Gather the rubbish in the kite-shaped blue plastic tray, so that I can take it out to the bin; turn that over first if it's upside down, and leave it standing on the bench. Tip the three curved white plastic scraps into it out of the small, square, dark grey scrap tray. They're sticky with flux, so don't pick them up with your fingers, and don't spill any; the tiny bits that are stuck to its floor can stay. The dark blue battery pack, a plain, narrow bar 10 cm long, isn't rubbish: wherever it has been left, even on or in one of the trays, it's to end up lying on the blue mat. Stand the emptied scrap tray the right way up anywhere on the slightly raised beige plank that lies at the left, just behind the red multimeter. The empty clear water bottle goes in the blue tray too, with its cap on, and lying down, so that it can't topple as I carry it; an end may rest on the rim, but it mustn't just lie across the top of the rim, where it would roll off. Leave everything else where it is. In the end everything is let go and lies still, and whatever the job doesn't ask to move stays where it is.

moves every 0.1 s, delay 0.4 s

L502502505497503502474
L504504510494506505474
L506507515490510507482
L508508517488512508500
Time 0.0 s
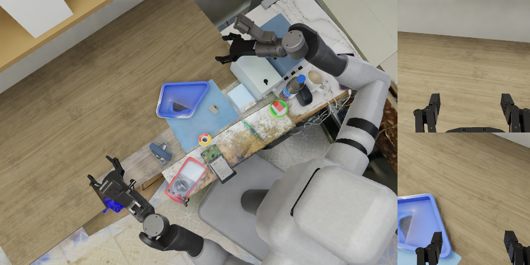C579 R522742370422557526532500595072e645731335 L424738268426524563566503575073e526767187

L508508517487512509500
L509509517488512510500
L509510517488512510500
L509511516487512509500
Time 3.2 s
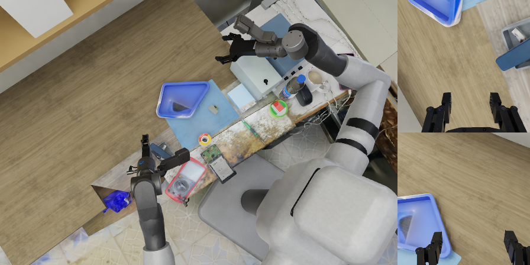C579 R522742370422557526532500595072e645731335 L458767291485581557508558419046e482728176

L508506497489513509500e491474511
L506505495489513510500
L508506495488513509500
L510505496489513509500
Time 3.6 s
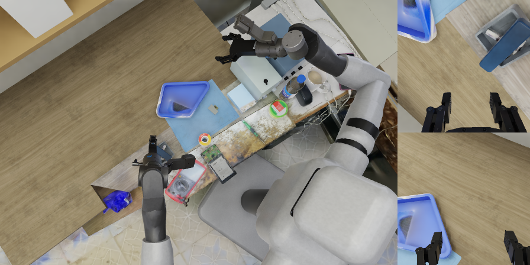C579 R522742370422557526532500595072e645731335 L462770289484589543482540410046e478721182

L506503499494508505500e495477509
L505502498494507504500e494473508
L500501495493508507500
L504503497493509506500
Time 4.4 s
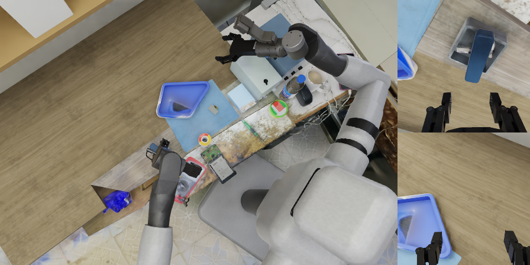C579 R522742370422557526532500595072e645731335 L467774286476594526451511414046e475707190

L504501498496505503500e500487507
Le500488504
L499498501
hold
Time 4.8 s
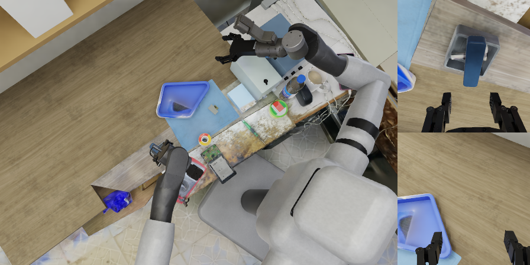C579 R522742370422557526532500595072e645731335 L469776285473594521443502418046e474702193

hold
hold
hold
L498511500
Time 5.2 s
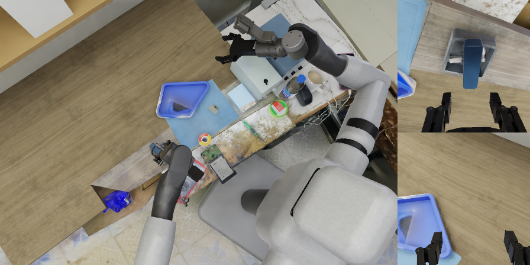C579 R522742370422557526532500595072e645731335 L469775285472594520442500419046e474700195

L496520500500501500500
L497523497
L498519498e500492504
L497515501e500487507
L494509501
L495508501
L497507501
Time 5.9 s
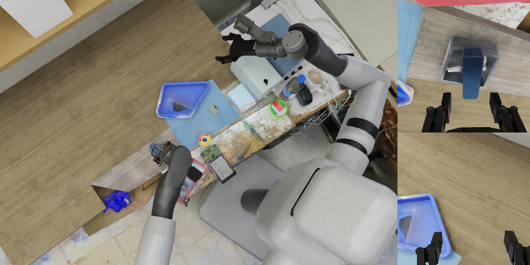C579 R522742370422557526532500595072e645731335 L469783285473594521441501419046e474701195

L498508500e500494504
L498508501e501493505
L496506501
L497504500
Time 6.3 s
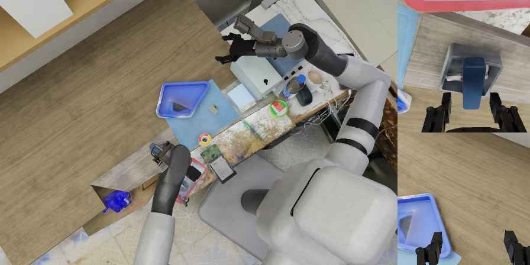C579 R522742370422557526532500595072e645731335 L467786286472594520441500419046e475699198

L498502500501500500460
L499501500500500500460
L500501499500500500466
L500501499500500500478
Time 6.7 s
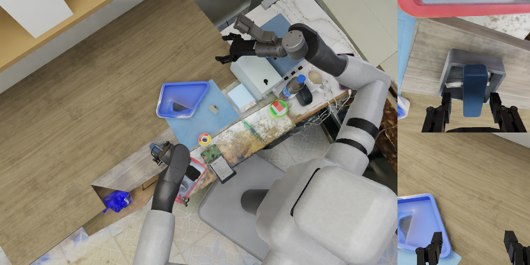C579 R522742370422557526532500595072e645731335 L467789286472594520441500419046e475698199

L500501499500500500478
L500501499500500500478
hold
hold
